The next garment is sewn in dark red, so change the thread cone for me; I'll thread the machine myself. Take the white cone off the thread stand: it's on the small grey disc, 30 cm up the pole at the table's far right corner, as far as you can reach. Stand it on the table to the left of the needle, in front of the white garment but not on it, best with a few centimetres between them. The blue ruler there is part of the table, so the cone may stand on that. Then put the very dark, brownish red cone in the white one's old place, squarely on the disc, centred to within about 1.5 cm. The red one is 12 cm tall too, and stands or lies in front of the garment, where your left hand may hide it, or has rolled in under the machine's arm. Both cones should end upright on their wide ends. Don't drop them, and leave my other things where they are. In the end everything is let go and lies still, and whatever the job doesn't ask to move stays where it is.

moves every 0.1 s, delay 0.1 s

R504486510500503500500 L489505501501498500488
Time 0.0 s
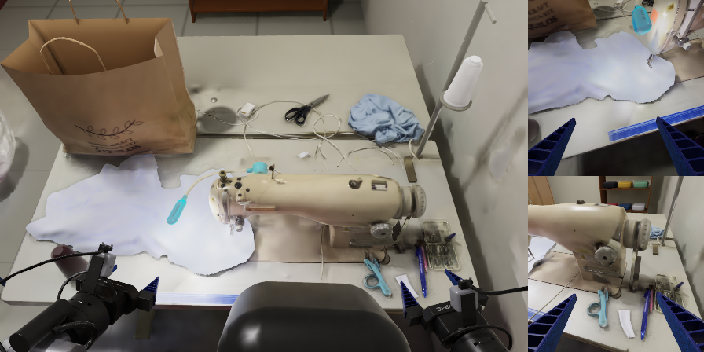C554 R576714341478528593597500523104e603667216 L417714344523557579596499472101e398689226

R507471521501505500500 L478510503503495500488
R508455532503507500500 L466517503503492500493
R511450537502509500500 L460520503504491500500
R512447542503509500500 L456522503504490499500
R513448545503508499500 L455523503504489499500
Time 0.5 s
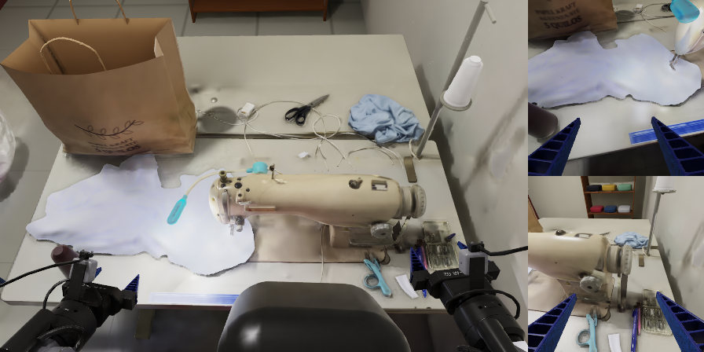C554 R583693358492527596600500508104e606672230 L399722347512550586599501486091e402690224

R514451548502508499500 L454522503504489499500
R516454550502509500500 L455522503504490499500
R516459552502509500491 L454522504505490500500
R516463553502509500491 L455522505505489499500
R518467555502509500495 L458522504504490499500
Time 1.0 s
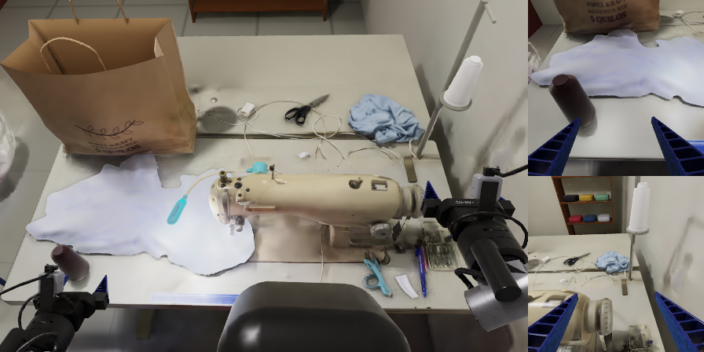C554 R592672385509525596600500491096e610672261 L375733349495542591600501505091e404693225

R518471556502509500500 L461520504504491499500
R519476558501509500500 L468516503503493500500
R519480560501508500500 L476512503503495500500
R520484559501508500500 L488506502502497499500
R520488558500508500500 L497503500
